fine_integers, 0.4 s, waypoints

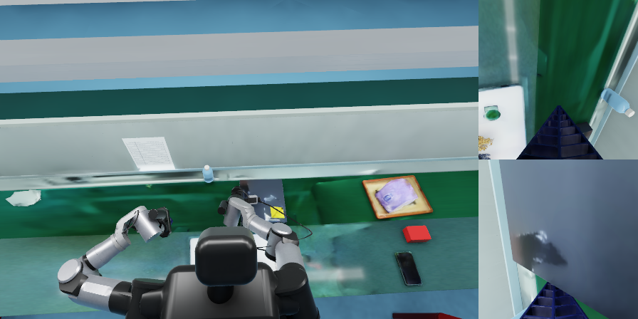R 582 -74 38, 69 -17 -71, -72 1 -70, 0. L 379 240 190, 39 -7 -92, 91 15 38, 0. Camera -139 -49 1429, 56 -2 -83, -5 -100 0
58181,-7405,3845,-17410,18854,-8836,0,37859,23988,19006,18250,20897,2940,0

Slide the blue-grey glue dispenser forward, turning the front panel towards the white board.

58219,-8837,3497,-17453,18753,-8818,0,37862,23988,19002,18252,20902,2944,0
